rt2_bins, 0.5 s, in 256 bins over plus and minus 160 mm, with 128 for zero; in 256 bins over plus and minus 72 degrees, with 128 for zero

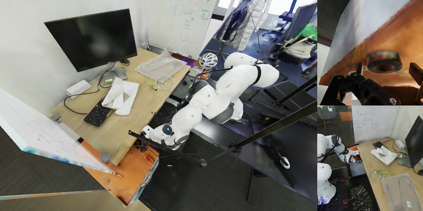R 405 551 -135, 51 37 -78, -61 79 -3, 88. Camera 119 695 801, 31 -48 -82, -83 -55 0

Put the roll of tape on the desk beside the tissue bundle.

0 128 128 129 128 128 127 155
